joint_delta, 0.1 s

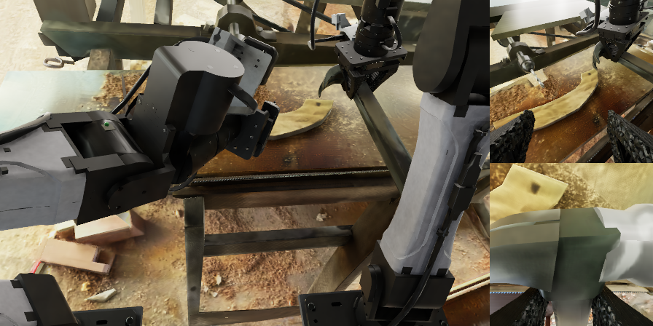R joints -6 118 102 -78 5 -17, 375 -273 108, -9 -8 -99, 18 -98 6, 37. L joints -56 66 38 3 -22 -5, 257 -49 209, 78 -49 -40, -56 -82 -8, 66. Camera -84 1 549, 57 -9 -82, -8 -100 5

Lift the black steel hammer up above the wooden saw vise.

R544446484477462656463 L500500500500500500499
